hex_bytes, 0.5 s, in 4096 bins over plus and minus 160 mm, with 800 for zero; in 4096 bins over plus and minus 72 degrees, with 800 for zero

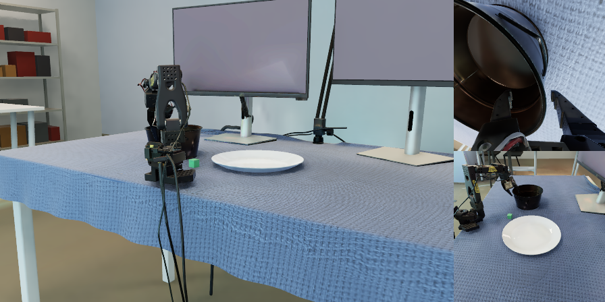R -188 165 1169, -7 95 31, -37 26 -89, 38. Camera 240, 0 18 98, 100 0 0

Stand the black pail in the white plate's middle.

7FF7F68037FE8067FBB3B
